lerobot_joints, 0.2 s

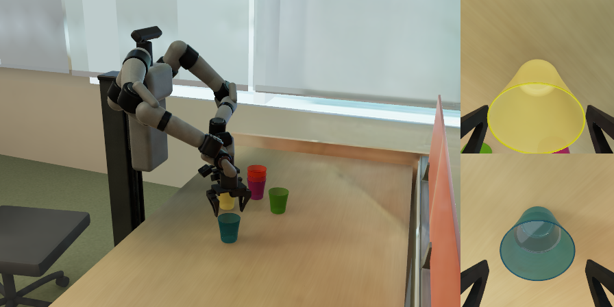R joints -57 57 -69 -81 -26 -26 -58, 436 -306 110, 0 0 -100, 72 70 0, 89. L joints -46 19 -80 -106 -40 36 -79, 344 -72 78, 0 0 -100, -71 70 0, 89. Camera 941 -1727 863, -31 89 -34, 94 33 0
{"right_j1.pos": -57.5, "right_j2.pos": 57.5, "right_j3.pos": -69.2, "right_j4.pos": -81.0, "right_j5.pos": -26.3, "right_j6.pos": -26.3, "right_j7.pos": -58.4, "right_grip.pos": 99, "left_j1.pos": -45.9, "left_j2.pos": 19.4, "left_j3.pos": -79.8, "left_j4.pos": -106.1, "left_j5.pos": -40.2, "left_j6.pos": 36.5, "left_j7.pos": -78.7, "left_grip.pos": 98}

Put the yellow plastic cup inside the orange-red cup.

{"right_j1.pos": -57.5, "right_j2.pos": 57.5, "right_j3.pos": -69.2, "right_j4.pos": -81.0, "right_j5.pos": -26.3, "right_j6.pos": -26.3, "right_j7.pos": -58.4, "right_grip.pos": 100, "left_j1.pos": -45.9, "left_j2.pos": 19.4, "left_j3.pos": -79.8, "left_j4.pos": -106.1, "left_j5.pos": -40.2, "left_j6.pos": 36.2, "left_j7.pos": -78.7, "left_grip.pos": 97}
